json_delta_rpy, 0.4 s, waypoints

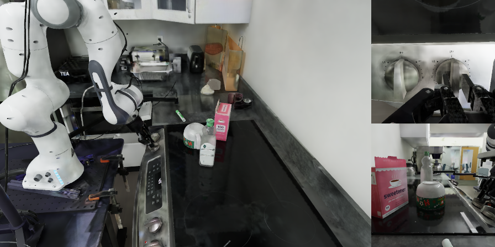R 351 158 16, 48 -1 -87, -2 -100 0, 22. Camera 431 -717 686, 8 84 -54, 100 -10 0

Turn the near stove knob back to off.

{"arm": {"position": {"x": -19.2, "y": -1.1, "z": 39.9}, "rotation": {"roll": -0.3, "pitch": 1.5, "yaw": 2.2}, "grip": 0.73}}
